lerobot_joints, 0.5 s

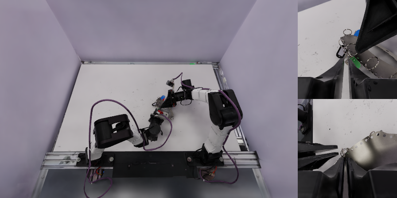R joints 12 110 60 -12 -71 -16, 305 -78 87, -6 96 -29, 71 -16 -68, 2. L joints -72 117 42 71 -59 9, 271 -44 90, 97 -23 -4, -23 -95 -23, 10. Camera -110 11 854, 52 -1 -86, -1 -100 0
{"right_j1.pos": 12.0, "right_j2.pos": 109.9, "right_j3.pos": 59.9, "right_j4.pos": -12.4, "right_j5.pos": -71.3, "right_j6.pos": -15.7, "right_grip.pos": 2, "left_j1.pos": -71.7, "left_j2.pos": 117.4, "left_j3.pos": 42.1, "left_j4.pos": 71.3, "left_j5.pos": -58.6, "left_j6.pos": 9.2, "left_grip.pos": 11}

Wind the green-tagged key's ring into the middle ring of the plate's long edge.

{"right_j1.pos": 12.0, "right_j2.pos": 109.9, "right_j3.pos": 59.9, "right_j4.pos": -11.8, "right_j5.pos": -71.3, "right_j6.pos": -15.7, "right_grip.pos": 0, "left_j1.pos": -71.7, "left_j2.pos": 117.0, "left_j3.pos": 42.1, "left_j4.pos": 71.0, "left_j5.pos": -58.6, "left_j6.pos": 9.2, "left_grip.pos": 11}
